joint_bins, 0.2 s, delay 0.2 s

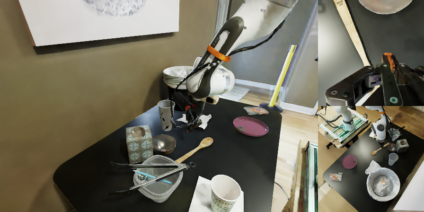R joints 15 24 -11 -134 28 160 102, 527 29 109, 8 10 -99, 83 -56 1, 8. Camera 224 581 567, 60 -65 -47, -75 -66 -3

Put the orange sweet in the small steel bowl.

133 132 128 136 127 126 136 23
